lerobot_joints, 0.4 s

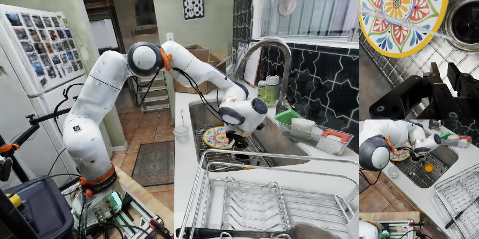R joints -14 40 -21 -101 58 120 117, 596 -249 128, 27 47 -84, -6 -86 -50, 20. Camera -124 -642 697, 61 66 -44, 69 -72 -12
{"j1.pos": -14.3, "j2.pos": 40.2, "j3.pos": -21.1, "j4.pos": -100.8, "j5.pos": 57.9, "j6.pos": 120.2, "j7.pos": 116.7, "grip.pos": 23}

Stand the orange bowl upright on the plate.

{"j1.pos": -8.6, "j2.pos": 33.4, "j3.pos": -24.6, "j4.pos": -109.3, "j5.pos": 42.5, "j6.pos": 130.8, "j7.pos": 91.6, "grip.pos": 29}
